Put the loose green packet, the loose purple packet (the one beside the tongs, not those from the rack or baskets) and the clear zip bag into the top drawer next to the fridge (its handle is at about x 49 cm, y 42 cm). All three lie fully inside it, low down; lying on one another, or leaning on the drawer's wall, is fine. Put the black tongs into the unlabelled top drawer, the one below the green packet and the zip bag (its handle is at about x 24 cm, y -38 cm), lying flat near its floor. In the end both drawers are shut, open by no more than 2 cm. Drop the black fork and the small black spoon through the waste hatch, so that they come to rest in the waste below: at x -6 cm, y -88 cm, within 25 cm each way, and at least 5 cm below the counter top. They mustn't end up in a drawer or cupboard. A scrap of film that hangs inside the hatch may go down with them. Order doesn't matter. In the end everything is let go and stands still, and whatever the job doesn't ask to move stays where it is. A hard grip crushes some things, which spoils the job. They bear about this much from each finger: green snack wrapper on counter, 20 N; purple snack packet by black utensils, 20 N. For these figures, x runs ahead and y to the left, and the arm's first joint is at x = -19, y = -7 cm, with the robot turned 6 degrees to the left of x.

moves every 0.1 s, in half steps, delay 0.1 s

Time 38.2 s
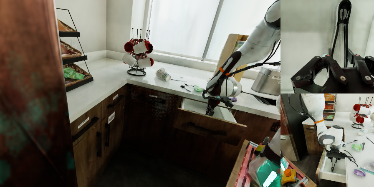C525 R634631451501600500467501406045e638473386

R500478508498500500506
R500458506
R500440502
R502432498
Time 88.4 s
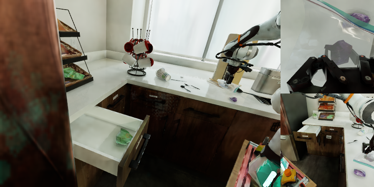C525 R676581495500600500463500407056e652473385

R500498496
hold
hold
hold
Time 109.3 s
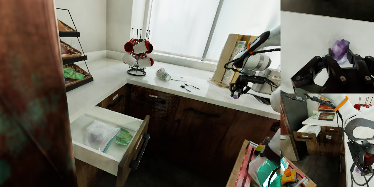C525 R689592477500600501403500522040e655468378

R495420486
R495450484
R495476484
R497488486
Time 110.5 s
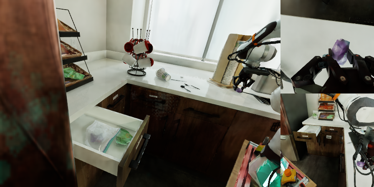C525 R688580475499600499403500522040e653464372

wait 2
R492502504500498500500e498502504
R470504511500494500500e494502506
R435506525500488500500e484504511
R390510537500482500500e475506517
R342514549500474500500e463508524
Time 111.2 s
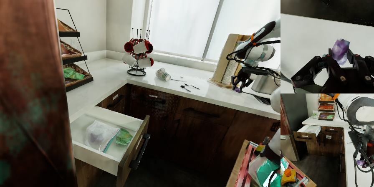C525 R684580477499600499402500519040e651464372

R302518553498468500500e453510528
R266522551498464500500e443514533
R236526540500462500500e433516533
R209528526500460498500e423518532
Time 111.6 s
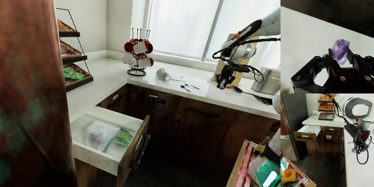C525 R649581483499600498400499497040e643465374

R293524516500472498500e443516527
R280524500500470498500e437518523
R259526481502464498500e429518517
R205530452502456498500e410520512
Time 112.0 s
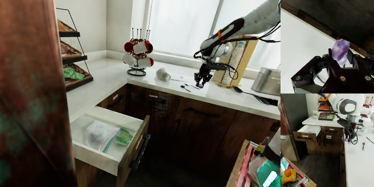C525 R615583482499600498402499478040e634466376

R270526459502468498500e428518509
R255528431502466498500e422520502
R245528404504460498500e416520492
R310524429504472498500e436518495
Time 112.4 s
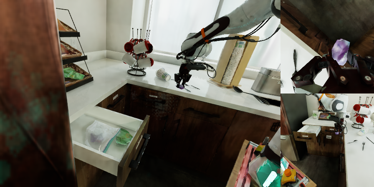C525 R571586469500600496411498454040e622468375

R281526392504466498500e423518486
R269528359506460500500e417520474
R325524392506470500500e435518481
R307526355506468500500e426520469
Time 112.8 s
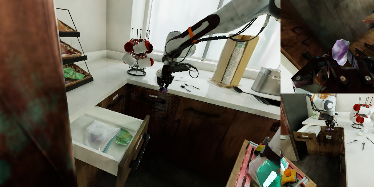C525 R538588448500600496423498436040e612469370

R306528327506464500500e424520459
R294530287506458500500e417522446
R346526339506470500500e436520459
R360526328506470502500e440520453
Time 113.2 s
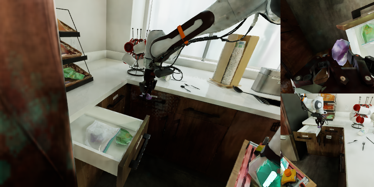C525 R511589417501600496439498421040e602471363

R376526326508468502500e444520451
R381526305508466502500e445520442
R388526293508466502500e447520436
R405526306508470504500e453520438
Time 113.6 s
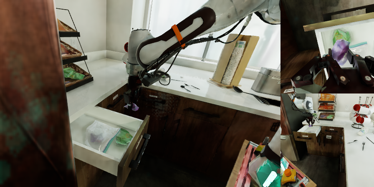C525 R495591386502600496455497411040e596472354

R427524341508476504500e462518448
R447522386508484504500e470516461
R463520436508490504500e477514477
R473516477506498504500e481512489
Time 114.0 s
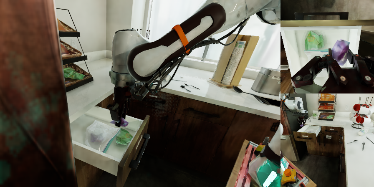C525 R487593362502600497467497406040e592473347

R480514501506502504500
R482514509506504502500
R482514509506502502500
R482514507506502502500
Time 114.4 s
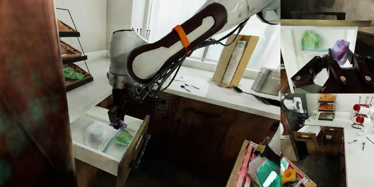C525 R487593361502600497468498405040e591473346

R484514505506502502500
R486514505506502502500
R488510503
R492506500
